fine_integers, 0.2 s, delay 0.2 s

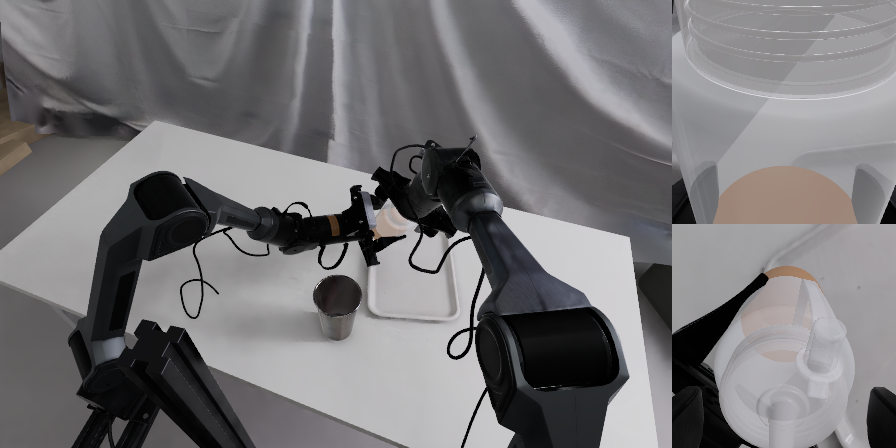R 402 -69 221, 40 28 -87, -17 -91 -37, 73. L 449 -49 138, 66 -72 -22, -72 -51 -48, 62. Camera -108 -143 748, 62 25 -75, 37 -93 0
40199,-6941,22105,-27245,3512,-5325,7267,44894,-4906,13822,18032,-14406,18235,6209

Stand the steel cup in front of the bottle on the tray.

35557,-8558,26075,-26735,1801,-6545,7376,45176,-5073,13289,18248,-14415,17934,2195
